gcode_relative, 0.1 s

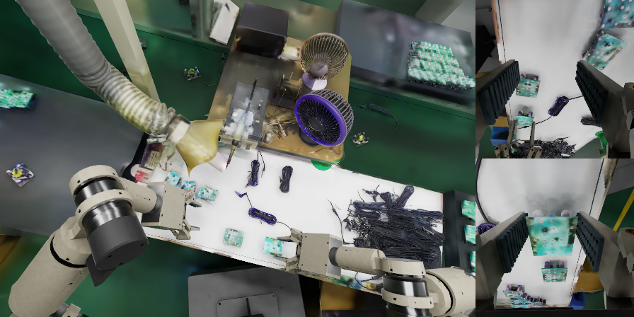R 311 -45 34, 13 36 -92, -94 34 0, 41. L 410 174 88, -5 -37 -93, 99 -13 0, 50. Camera 325 140 703, 35 -13 -93, -11 -99 10

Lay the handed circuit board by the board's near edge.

T1 G91 G1 X0.1 Y0.2 Z-2.2 A0.0 B0.0 C0.0 S0.0
T2 G91 G1 X12.3 Y25.3 Z-1.8 A0.1 B-0.1 C3.0 S51.2
